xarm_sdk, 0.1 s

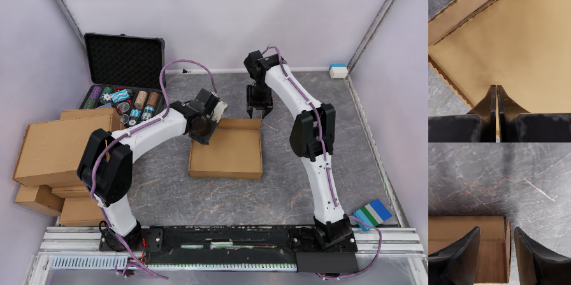R 443 -126 85, 16 -1 -99, -3 -100 1, 41. L 326 69 92, 35 -22 -91, -55 -83 -1, 0. Camera -110 12 852, 49 3 -87, 1 -100 -3
right.set_servo_cartesian([443.5, -126.3, 85.4, 179.4, -9.4, -1.6])
right.set_gripper_position(408)
left.set_servo_cartesian([326.4, 69.3, 91.7, -179.6, -24.6, -33.5])
left.set_gripper_position(0)

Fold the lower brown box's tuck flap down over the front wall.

right.set_servo_cartesian([444.2, -127.0, 86.2, 179.5, -9.5, -1.5])
right.set_gripper_position(400)
left.set_servo_cartesian([325.4, 58.5, 95.7, -179.8, -28.5, -35.4])
